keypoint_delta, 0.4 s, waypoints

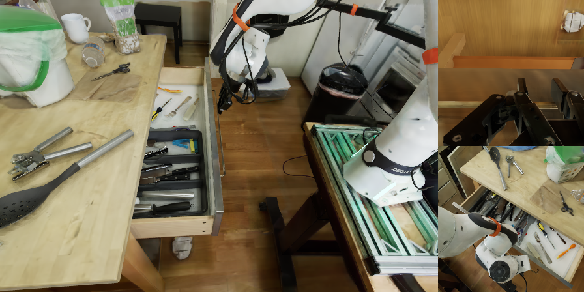R 45 586 725, -32 95 -2, 8 0 -100, 30. Camera 457, 6 75 66, 100 -7 0

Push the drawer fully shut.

R419504495485494493485494502
